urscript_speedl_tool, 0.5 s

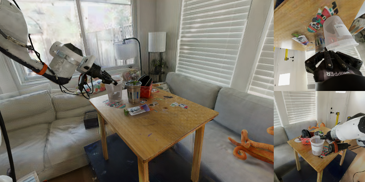R -135 251 754, 73 62 29, -24 -17 96, 6. Camera 385, -1 38 93, 100 3 0

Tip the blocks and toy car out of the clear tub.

speedl(in_tool([-0.001, 0.000, -0.001, 0.00, 0.00, 0.01]), a=5)
rq_move(254)
